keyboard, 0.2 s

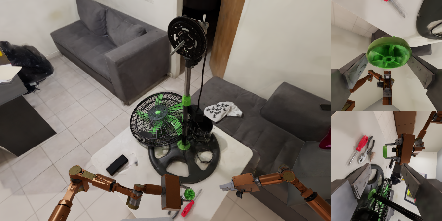R 266 922 256, -87 50 -4, -50 -87 -3, 41. L 99 1007 250, 85 53 3, -3 0 100, 54. Base. Head 0 60. Camera 1187, -1 78 63, 100 2 0

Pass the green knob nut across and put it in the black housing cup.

R> x1 L> x4 B 4 10 1.2
